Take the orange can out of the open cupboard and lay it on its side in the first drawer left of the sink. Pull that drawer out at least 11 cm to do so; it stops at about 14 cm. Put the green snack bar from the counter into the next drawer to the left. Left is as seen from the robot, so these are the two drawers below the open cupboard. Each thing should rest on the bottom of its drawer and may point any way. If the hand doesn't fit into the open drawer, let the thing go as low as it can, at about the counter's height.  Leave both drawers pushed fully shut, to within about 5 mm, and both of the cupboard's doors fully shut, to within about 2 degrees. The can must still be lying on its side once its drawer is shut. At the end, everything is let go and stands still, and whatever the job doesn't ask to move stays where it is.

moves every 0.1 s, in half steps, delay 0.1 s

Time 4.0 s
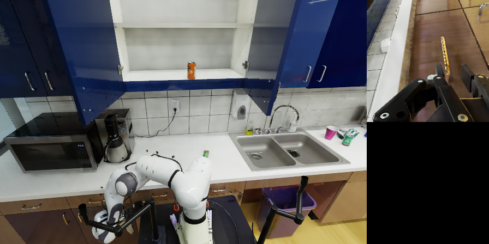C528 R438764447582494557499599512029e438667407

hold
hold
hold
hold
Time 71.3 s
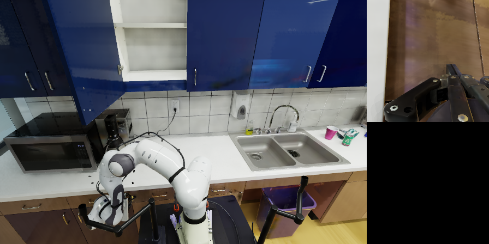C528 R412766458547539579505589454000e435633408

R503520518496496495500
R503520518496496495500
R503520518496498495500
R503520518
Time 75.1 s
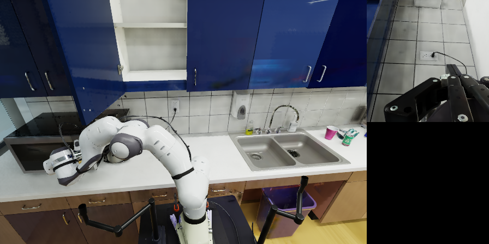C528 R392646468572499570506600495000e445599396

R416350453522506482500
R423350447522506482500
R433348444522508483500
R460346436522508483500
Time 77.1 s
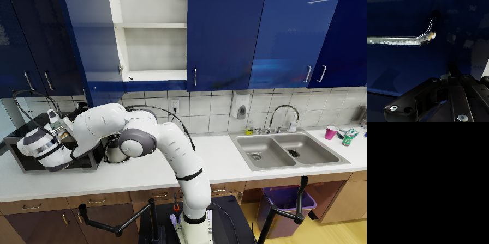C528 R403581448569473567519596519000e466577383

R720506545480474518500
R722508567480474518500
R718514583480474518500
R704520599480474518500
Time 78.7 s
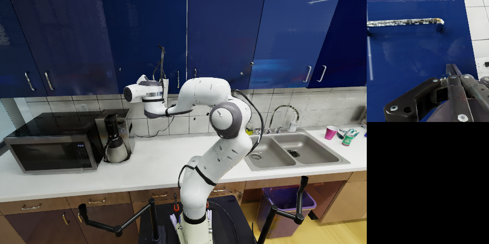C528 R474581518544518588491598485000e541567388

R476500550
R478500533
R481500520
R483500513
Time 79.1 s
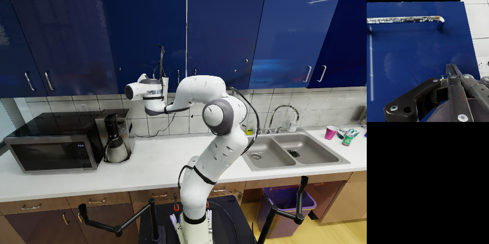C528 R473581522545517588492598485000e537566389

R483500513
R483500513
R483500513
R483500513
R483500513
R483500513
R483500513
R483500513
R483500513
R483500513
R491500496
R499500480
R483494447
R470492413
R462512386500498500537
R464536375496498501537
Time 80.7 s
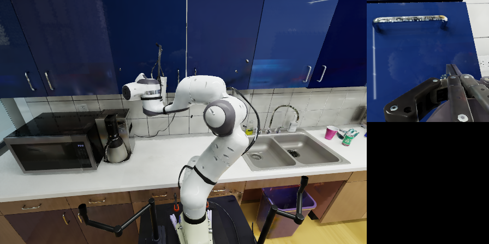C528 R470578515545515588493599487003e538566388

R472564377496500501540
R480582381497500503540
R489570414497500503540
R499550444499500504540
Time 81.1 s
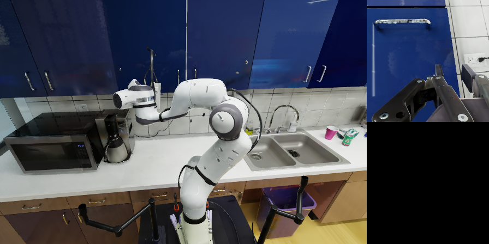C528 R464585500544516588495599485040e540566385

R506530469499502504540
R509520479498502507537
R507516481498502507528
R505518482497502505519
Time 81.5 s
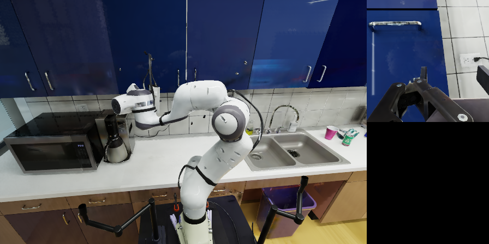C528 R465587498544516588494599485077e542567384

R503516482499502504510
R501512487
R500506492
hold
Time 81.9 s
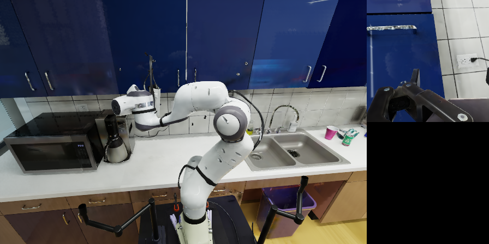C528 R465589496544517588492599485087e542567384

hold
hold
hold
hold
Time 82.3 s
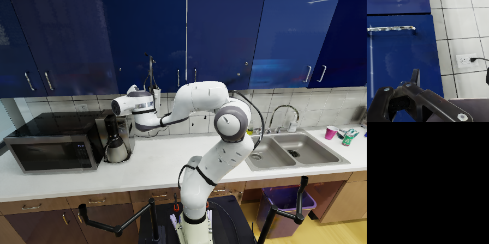C528 R465589496544517588492599485087e543567384

hold
hold
hold
hold
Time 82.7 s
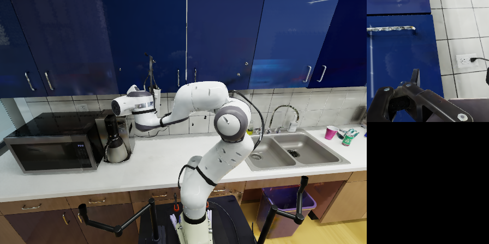C528 R465589496544517588492599485087e543567384

hold
hold
hold
hold
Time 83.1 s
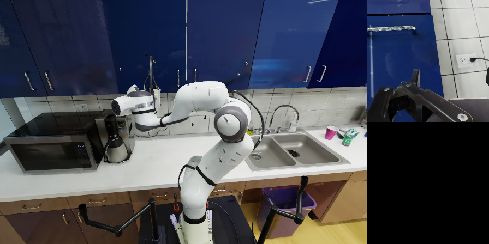C528 R465589496544517588492599485087e543567384

done
